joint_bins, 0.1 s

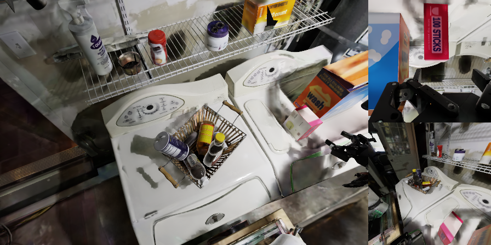R joints 22 -44 -97 -128 37 140 -111, 272 -524 171, 92 4 -39, -4 100 1, 83. Camera 196 184 909, 45 -20 -87, -40 -91 0

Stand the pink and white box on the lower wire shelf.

128 129 128 128 128 128 128 254
